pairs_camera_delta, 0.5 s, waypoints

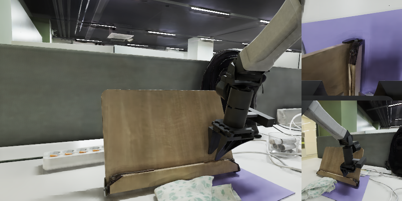R 181 152 572, -11 95 31, 35 33 -88, 28. Camera 281, 3 -99 -10

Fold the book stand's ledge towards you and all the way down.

position x=+0 y=+17 z=+1 rotation rx=+0.1 ry=-0.2 rz=-0.1 grip=+1
